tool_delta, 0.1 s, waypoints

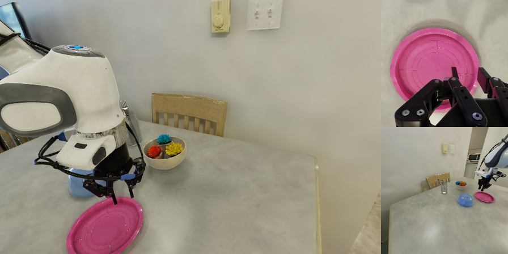R -196 356 349, -6 99 10, 88 0 47, 35. Camera 428, -3 45 89, 100 7 0

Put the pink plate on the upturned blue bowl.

R490519504500493498499
